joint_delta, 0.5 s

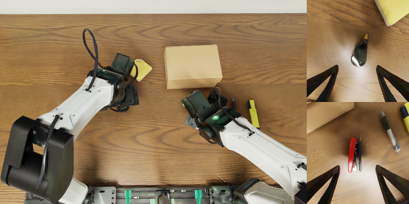R joints 34 84 44 -38 19 56, 251 -152 65, 32 -17 -93, -43 -90 1, 75. L joints -21 101 65 -45 -5 -30, 322 149 65, 15 3 -99, 17 -98 -1, 84. Camera 66 34 789, 33 -1 -94, -1 -100 0

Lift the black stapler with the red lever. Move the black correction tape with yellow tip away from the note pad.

R510538447595496495501 L495528451577501503500
